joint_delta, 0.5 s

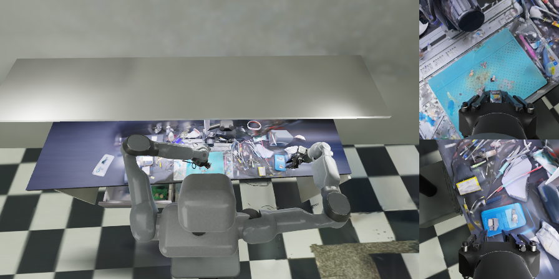R joints 78 7 -130 73 29 -2 -71, 404 -561 57, 10 26 -96, 94 -35 0, 34. L joints -43 -75 97 -102 -151 30 -44, 409 -21 38, 14 -10 -99, -56 -83 0, 23. Camera -81 -47 1355, 47 0 -88, -1 -100 -1

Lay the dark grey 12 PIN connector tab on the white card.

R500500499499500500500499 L500507489497497507489490
